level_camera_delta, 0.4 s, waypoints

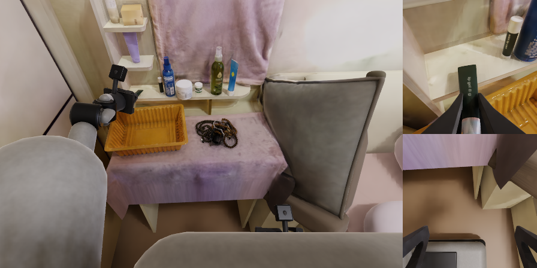R 225 665 219, 1 74 67, 100 0 -1, 89. L -241 418 590, 24 42 88, 96 6 -29, 15. Base. Camera 554, 0 72 70, 100 0 0

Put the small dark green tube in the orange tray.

R500500500500500500499 L556546463488530494485 B500500500
